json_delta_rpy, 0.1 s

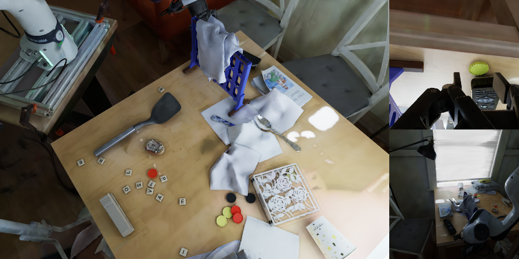R 554 250 50, 49 -24 -84, 44 90 0, 47. Camera 738 -534 820, -14 43 -89, 95 30 0

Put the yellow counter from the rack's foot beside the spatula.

{"arm": {"position": {"x": 0.0, "y": -0.1, "z": 0.4}}}
